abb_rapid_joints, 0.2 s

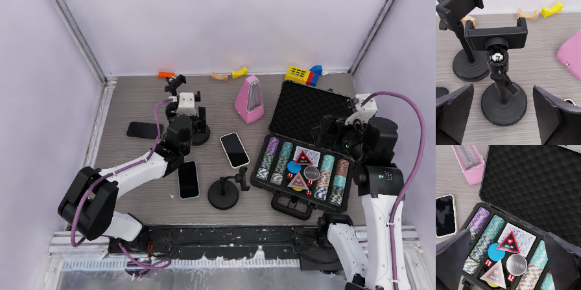R joints -8 40 53 -36 -15 1, 252 -289 289, 91 15 -38, 12 -99 -11, 86. L joints -36 82 42 26 -30 -7, 388 130 195, 97 -8 -22, -8 -100 0, 70. Camera -175 18 965, 50 2 -87, -1 -100 -3
T_ROB_R: MoveAbsJ [-7.5,39.9,53.1,-36.2,-15.3,0.9], vmax, fine, tool0;
T_ROB_R: g_MoveTo 86.2;
T_ROB_L: MoveAbsJ [-35.6,81.5,42.3,25.7,-30.3,-6.6], vmax, fine, tool0;
T_ROB_L: g_MoveTo 69.9;

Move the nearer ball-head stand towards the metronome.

T_ROB_L: MoveAbsJ [-34.9,81.2,44.3,26.9,-31.1,-6.7], vmax, fine, tool0;
T_ROB_L: g_MoveTo 69.6;
